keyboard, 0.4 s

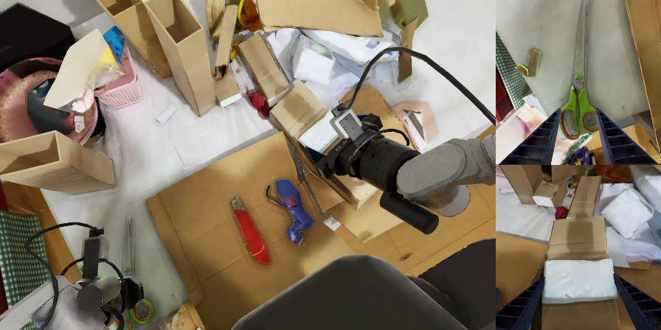R 161 914 255, -51 67 54, 73 0 68, 94. L -250 928 -60, -2 99 14, 99 0 14, 49. Camera 989, 0 98 20, 100 0 0

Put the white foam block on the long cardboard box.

R> d1 f1 z10
